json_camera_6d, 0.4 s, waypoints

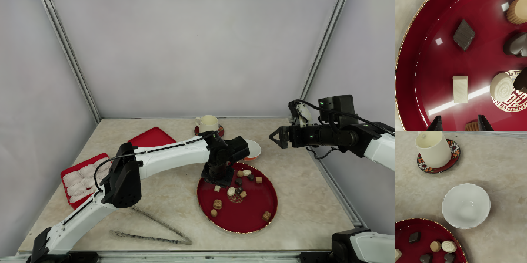R 295 14 649, -37 3 93, 92 -9 37, 90. L 75 191 712, 9 59 80, 93 25 -29, 32. Camera 666, -1 -77 -64
{"right": {"position": [0.295, 0.014, 0.649], "rotation": [-0.097, -0.995, -0.007, 0.923, -0.093, 0.374], "gripper": 0.090}, "left": {"position": [0.075, 0.191, 0.712], "rotation": [0.368, -0.767, 0.526, 0.925, 0.246, -0.289], "gripper": 0.032}}

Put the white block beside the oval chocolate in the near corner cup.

{"right": {"position": [0.295, 0.014, 0.649], "rotation": [-0.097, -0.995, -0.007, 0.923, -0.092, 0.373], "gripper": 0.090}, "left": {"position": [0.078, 0.210, 0.740], "rotation": [0.361, -0.770, 0.526, 0.927, 0.238, -0.288], "gripper": 0.031}}
